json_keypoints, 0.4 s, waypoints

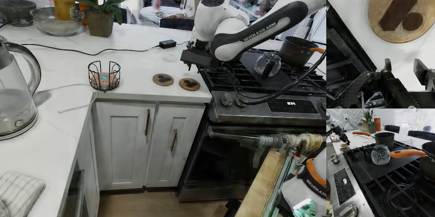R 601 -114 61, 21 -39 -90, 90 44 2, 36. Camera 209 635 461, 45 -64 -62, -74 -66 14
{"arm": {"points": [575.9, -67.6, 169.3, 575.5, -126.0, 60.9, 625.6, -101.7, 61.9]}}

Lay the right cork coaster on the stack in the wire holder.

{"arm": {"points": [581.0, -65.4, 155.1, 577.4, -121.5, 45.6, 627.3, -97.4, 45.6]}}
